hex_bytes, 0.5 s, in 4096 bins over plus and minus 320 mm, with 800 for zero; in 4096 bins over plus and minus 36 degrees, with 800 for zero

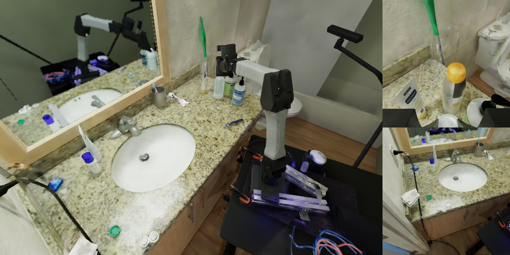R 168 506 942, -8 44 89, 100 0 9, 25. Camera 671, 0 70 71, 100 0 0

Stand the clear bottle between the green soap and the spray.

7D97FC821800800800FFF
